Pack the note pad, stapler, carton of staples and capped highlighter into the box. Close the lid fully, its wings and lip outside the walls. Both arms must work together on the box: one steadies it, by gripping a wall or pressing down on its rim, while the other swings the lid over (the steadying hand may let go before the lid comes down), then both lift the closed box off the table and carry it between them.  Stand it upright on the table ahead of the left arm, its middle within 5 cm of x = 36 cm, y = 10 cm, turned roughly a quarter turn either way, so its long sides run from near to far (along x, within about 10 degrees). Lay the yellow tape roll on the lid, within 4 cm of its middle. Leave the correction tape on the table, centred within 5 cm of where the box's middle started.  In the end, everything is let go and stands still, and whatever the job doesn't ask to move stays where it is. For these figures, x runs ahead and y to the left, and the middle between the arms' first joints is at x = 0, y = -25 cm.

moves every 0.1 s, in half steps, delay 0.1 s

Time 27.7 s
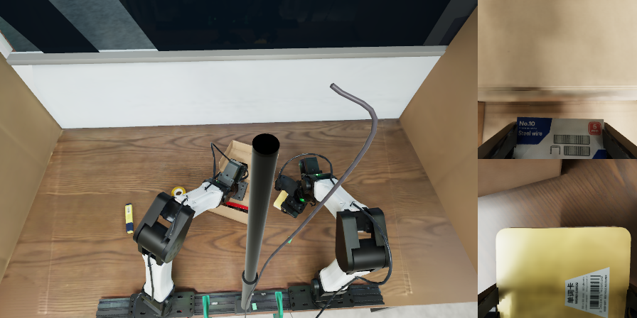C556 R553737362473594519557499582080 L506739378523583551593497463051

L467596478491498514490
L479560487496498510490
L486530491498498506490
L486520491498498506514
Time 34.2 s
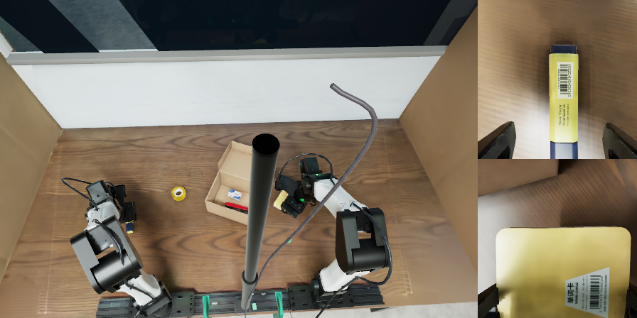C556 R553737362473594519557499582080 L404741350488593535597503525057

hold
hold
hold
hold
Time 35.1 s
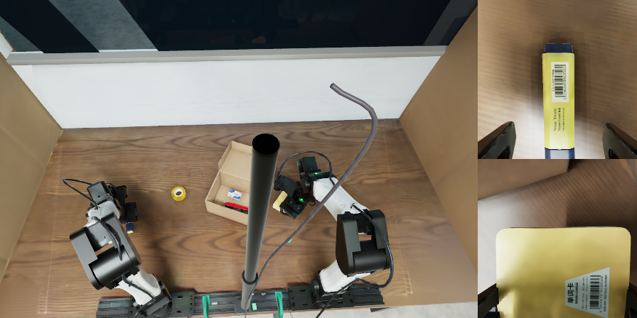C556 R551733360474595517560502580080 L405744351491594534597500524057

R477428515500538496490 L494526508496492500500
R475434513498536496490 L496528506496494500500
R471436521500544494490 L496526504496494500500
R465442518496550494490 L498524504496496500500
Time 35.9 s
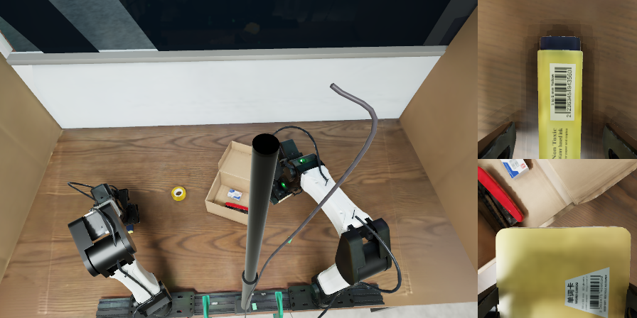C556 R538712361483596521584502555080 L404751351494595531597498526048

R443498525500566494490 L502510498496498500472
R441506527502566494490 L502510496496498500485
R441512529502566494490 L500510496496498500485
R443516529504566494490 L502510496496498500485
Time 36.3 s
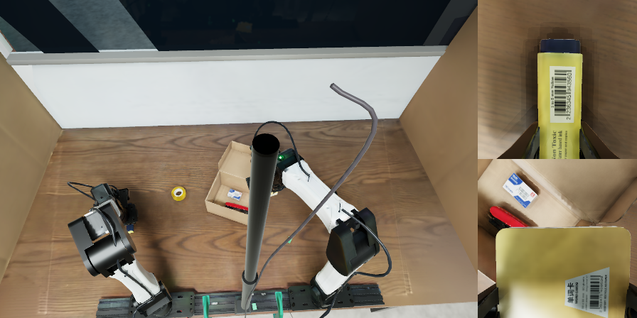C556 R526710362490597524595502531080 L405751352494595532597498526025

R451518530506560494490 L496480502500498504490
R461520526506554494490 L490452510504498506490
R467520526506550494490 L483422517510498510490
R479516523506538494490 L479422525513498513490
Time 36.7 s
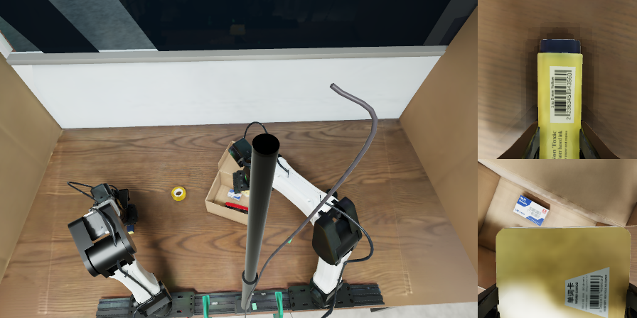C556 R517712364497596526600501507080 L406751350496596529597497526025

R471530525508540492490 L483408517513498513490
R459542524508548490490 L496404496504498506490
R449562528510552492490 L496420496504498506490
R451576526512552495490 L481436517512500511490
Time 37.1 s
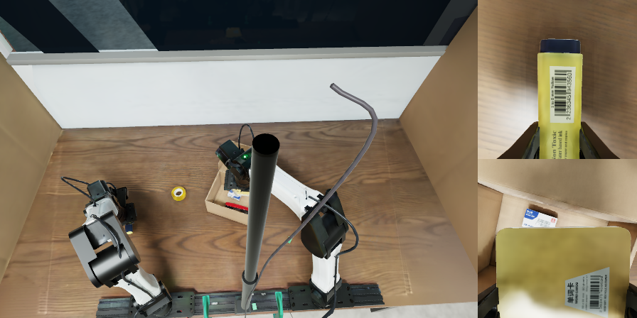C556 R511715366503596528599500488080 L407742348497596527596496526025

R469562527514544495490 L479456519512500511490
R489564520510532494490 L483466513508500508490
R501572514508522492490 L485466513508498508490
R512592505505516488490 L485466515510498508490
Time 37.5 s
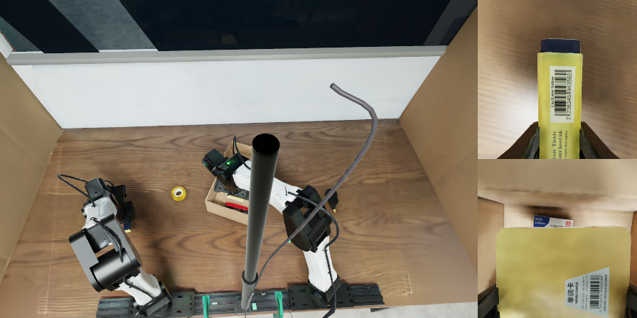C556 R504724368507595530596503471080 L407740348496596529597496526025

R520590493499512482490 L485468513508498508490
R518598493497508482490 L490478510506500506490
R514598497501506486490 L494490504
R516582497501504488490
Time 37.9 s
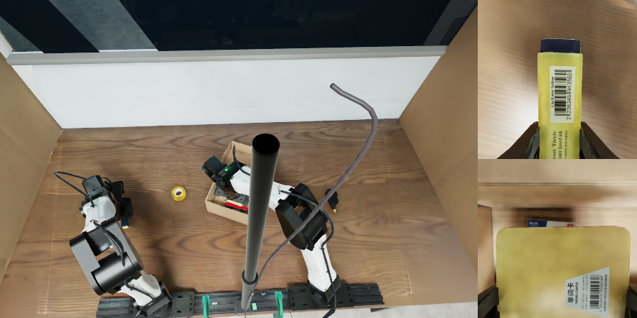C556 R504735368508595530594502466080 L405736350493594533597498526025

R520576491499502484490
R516568497501502486490
R510544504502502490490
R510524506502500492490
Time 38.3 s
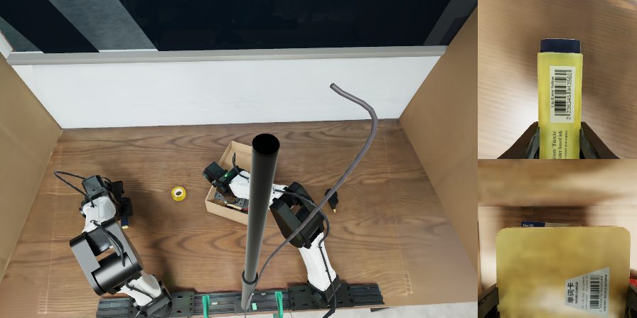C556 R504742368509595531594502466080 L405735350493594533597498526025

R508514506502500492514
R508514506502500492513
R510514506502502492509
R508514506502502492500
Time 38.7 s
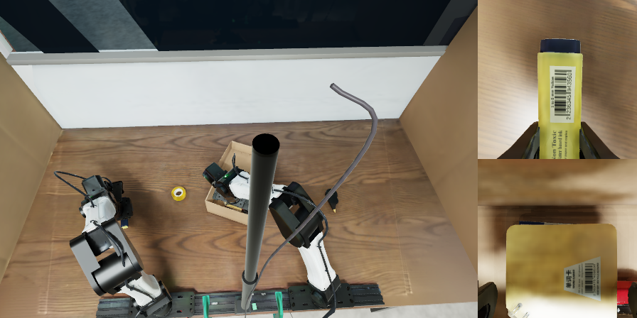C556 R504743368509595530594502466091 L405735350493594533597499526025

R510514506502502492500
R508514506502500492500
R506512504502500494500
R504510504
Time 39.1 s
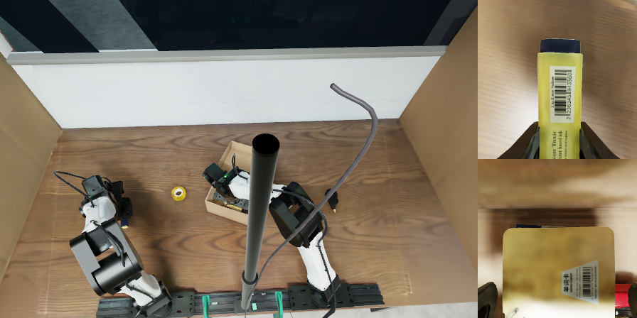C556 R505743369511594531594501466091 L405735350493594533597499526025

R500474504
R498442504
R494438506
R492422508506498508500
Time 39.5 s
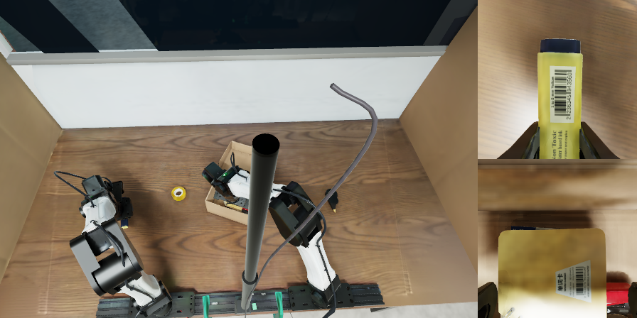C556 R506741369513594530594498466091 L405735350493594533597499526025

R500406502504494508500
R500396502504492510500
R502400496505478516492
R513422487503464518492
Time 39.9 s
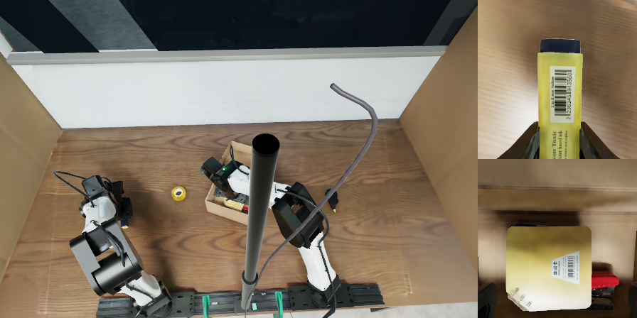C556 R506735368515595529594495467091 L405735350493594533597499526025

R527446473497454516488
R533466470495448516492
R527472469497446516489
R524470467499444516492
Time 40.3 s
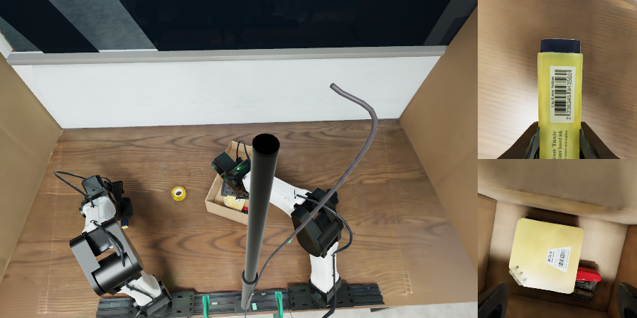C556 R510726367501595533599503487074 L405735350493594533597499526025

R520468467501442516489
R519468469503442516493
R522472467505442516490
R522474465507440516493
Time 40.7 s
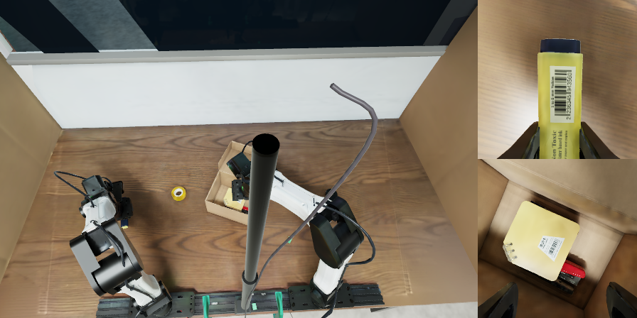C556 R513724365489594533599508509062 L405735350493594533597499526025

R522474461511440517491
R522476461513440517494
R522478459513440517492
R524480457515440517495
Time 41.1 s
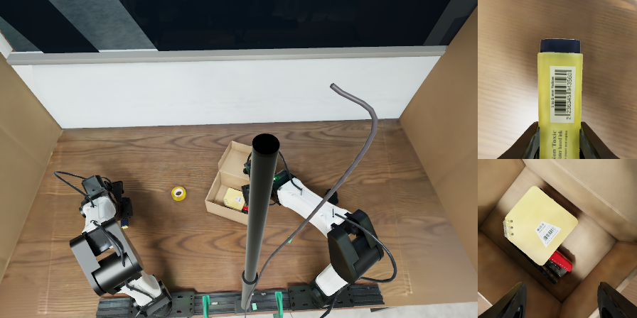C556 R519721361474591534592512537049 L405735350493594533597499526025

R524482455517442519493
R524482453519442519495
R524482451521442519495
R524484449523440519500
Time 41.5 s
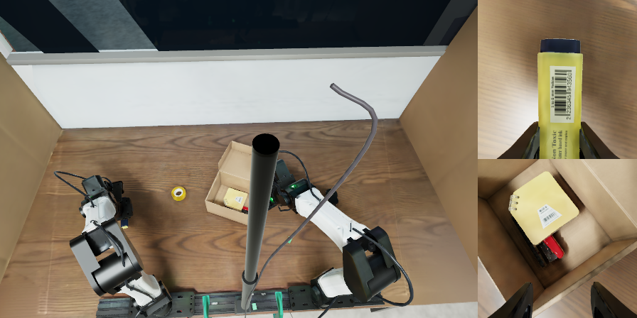C556 R525720358461586533580513559041 L405735350493594533597499526025

R524484447527442519500
R522484447529442519500
R520486447529444519500
R516486453529448519500
